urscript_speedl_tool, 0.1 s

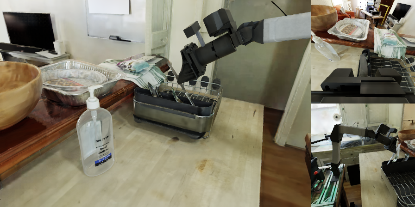R 95 227 647, -77 54 34, 35 -10 93, 18. Camera 458, 1 44 90, 100 -3 0

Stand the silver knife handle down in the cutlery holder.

speedl(in_tool([-0.039, -0.006, 0.017, -0.01, -0.10, -0.03]), a=5)
rq_move(255)
